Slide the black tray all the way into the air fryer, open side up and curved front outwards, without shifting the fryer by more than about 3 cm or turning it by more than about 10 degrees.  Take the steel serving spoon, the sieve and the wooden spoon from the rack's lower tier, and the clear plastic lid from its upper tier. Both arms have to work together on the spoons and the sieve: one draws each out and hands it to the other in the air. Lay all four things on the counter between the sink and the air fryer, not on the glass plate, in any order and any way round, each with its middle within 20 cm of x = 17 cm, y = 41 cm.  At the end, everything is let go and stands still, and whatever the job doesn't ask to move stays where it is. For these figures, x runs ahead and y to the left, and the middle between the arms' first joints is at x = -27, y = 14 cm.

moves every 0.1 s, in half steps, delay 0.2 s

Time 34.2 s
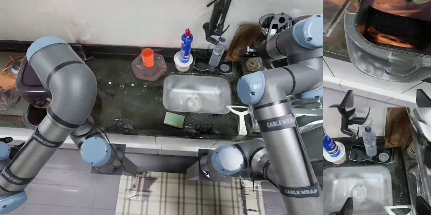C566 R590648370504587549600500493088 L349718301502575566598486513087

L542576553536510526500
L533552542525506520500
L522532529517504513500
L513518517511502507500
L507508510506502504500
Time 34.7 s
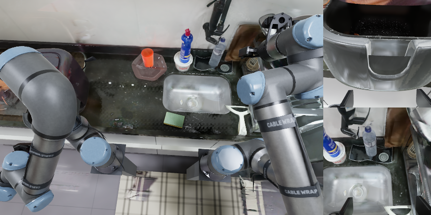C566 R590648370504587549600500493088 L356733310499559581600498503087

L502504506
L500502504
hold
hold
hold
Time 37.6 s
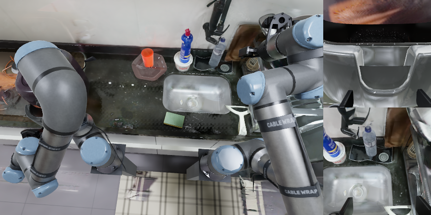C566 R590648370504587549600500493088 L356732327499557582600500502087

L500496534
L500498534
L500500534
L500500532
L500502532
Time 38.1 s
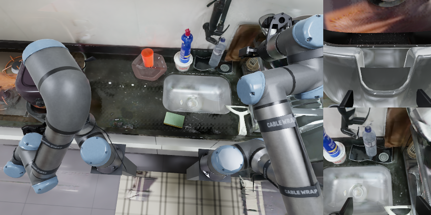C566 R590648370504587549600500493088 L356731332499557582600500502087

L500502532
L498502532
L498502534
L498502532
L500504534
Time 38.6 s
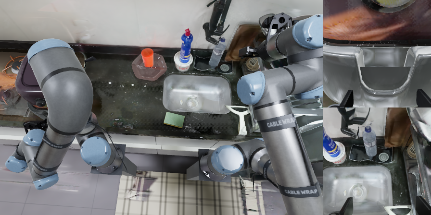C566 R590648370504587549600500493088 L356732337499557582600500502087

L500504532
L500504534
L500504534
L500502532
L500502528
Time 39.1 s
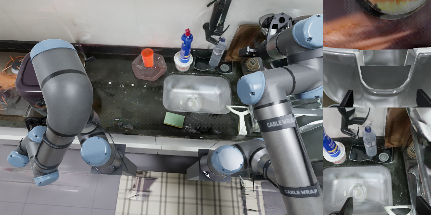C566 R590648370504587549600500493088 L356732342499557582600500502087

L500502522
L499502518
L499502514
L501500512
L501500512
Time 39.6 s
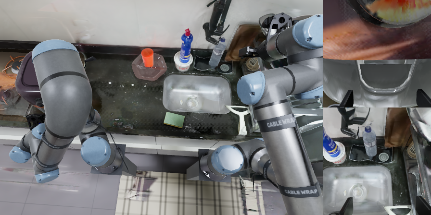C566 R590648370504587549600500493088 L356733345499557582600500502087

L501500512
L501500512
L501502512
L501502512
L499502512
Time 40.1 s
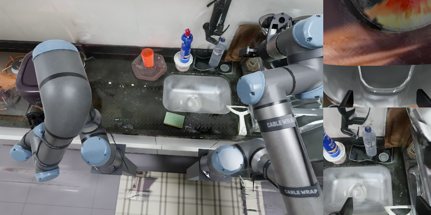C566 R590648370504587549600500493088 L356733347499557582600500502087

L499500512
L499500512
L501500512
L500500500
hold
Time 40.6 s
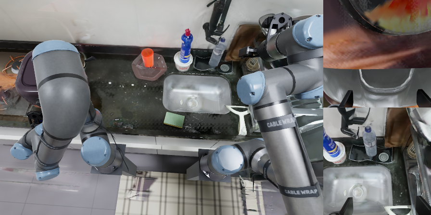C566 R590648370504587549600500493088 L356733348499557582600500502088

hold
hold
L496466472499492490500
L494430444498484478500
L499392428496476472466
L508366419492472467466
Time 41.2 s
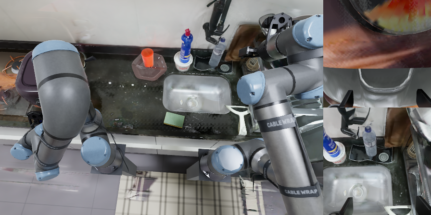C566 R590648370504587549600500493088 L356732348499557582600499503087

L526350446484470473466
L542340475476470480490
L559340506469472486474
L568340529463472493488
L575344545460474497500
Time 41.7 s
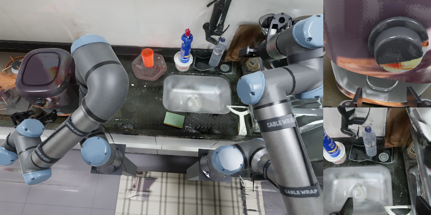C566 R590648370504587549600500493088 L358710339495563578597485519053

L559382538468480498500
L561382542468480500500
L561378542468480500500
L566366547464480501500
L570354551460478501500
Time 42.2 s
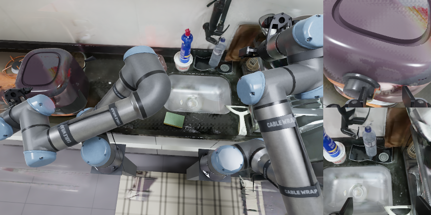C566 R590648370504587549600500493088 L367690345488576564594488532053

L574348553460476503500
L555380540468480502500
L555378540470480504500
L555374542468480504500
L542402533474484504500
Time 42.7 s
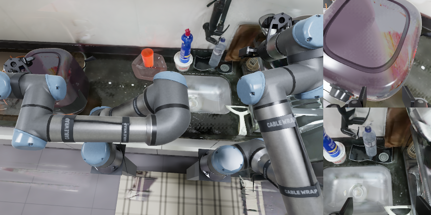C566 R590648370504587549600500493088 L377670352483587547590495544053

L530428524482488503500
L515456513490492503500
L506476506494496502500
L502488500
L500494498
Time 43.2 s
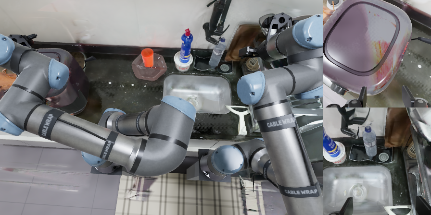C566 R590648370504587549600500493088 L383658357479591537587500549053

L498498498
hold
hold
hold
hold
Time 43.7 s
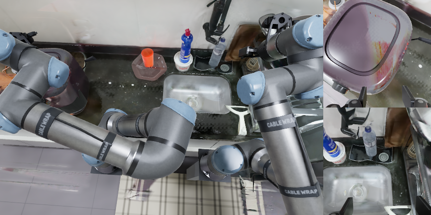C566 R590648370504587549600500493088 L383657357478591535587501550053

hold
R502512502498498496500
R508542505489492485500
R519590509478480466500
R533642508462466445500
R546688505448450423500
R560718496435434406500
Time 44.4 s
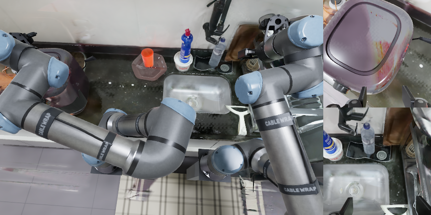C566 R592654371509589544600491498088 L383658356478591535587501550053

R573730487422418391500
R585724478411404382500
R590704474403396377500
R590676474397390377500
R585644478397392381500
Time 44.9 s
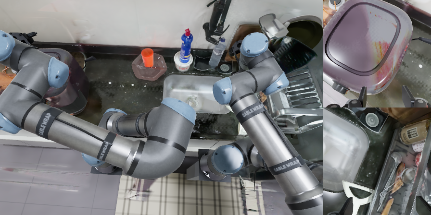C566 R601684370541589523580454538088 L383657357478591536587501550053

R575612485400396389500
R562582492409408400500
R546558499424422417500
R530538502443442438500
R518522503463462459500
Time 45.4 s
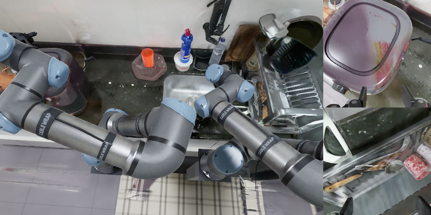C566 R613705367578561516513459590088 L383658357478591536587501550053

R510512501478478475500
R504506502489490487500
R502504500494496494500
hold
hold
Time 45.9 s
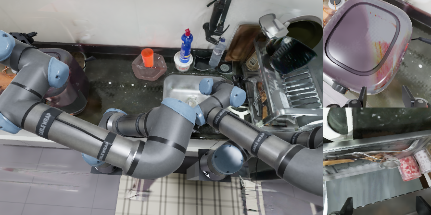C566 R616709368586547522488478597088 L383657357478591536587501550053

hold
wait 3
R500500502
R500504506
R503508512500500504500
R505516520
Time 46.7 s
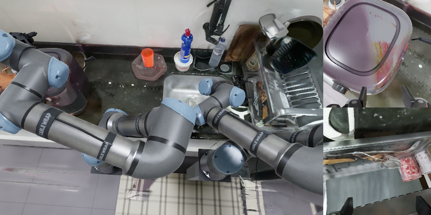C566 R616709368586546521487479597088 L383657357478591536587501550053

R508522530498500506500
R513530537497500508500
R519536543497502508500
R525540548497502510500
R532544554497502510500
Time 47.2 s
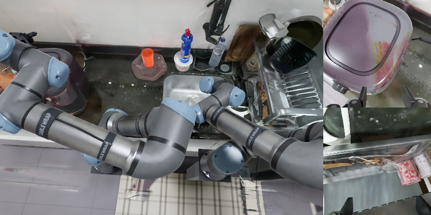C566 R617713371585549521488479597088 L383657357478591535587501550053

R540546557497500510500
R550546559499500510500
R558546558499498508500
R568546555501498508500
R578544551500498506500
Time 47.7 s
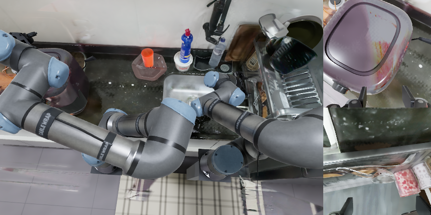C566 R622719379582554520490480597088 L383657357478591535587501550053

R585542546
R591540538502498502500
R594538529
R596534521504498498500
R593530513
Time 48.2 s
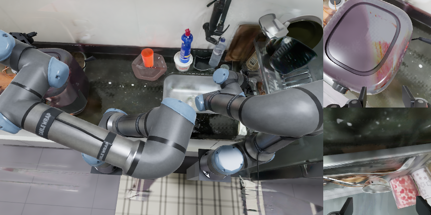C566 R633726386580556521489480597088 L383657357478591535587501550053

R591526506504500496500
R584522500504500496500
R578518494504500496500
R568516493
R554512492502500496500
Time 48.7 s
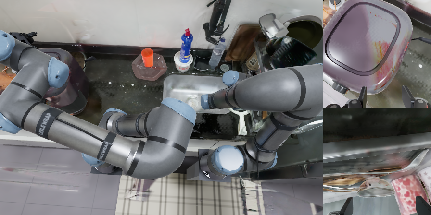C566 R648730388581555522488478597088 L383657357478591535587501550053

R540508493
R526506494
R514502497
R508502499
hold
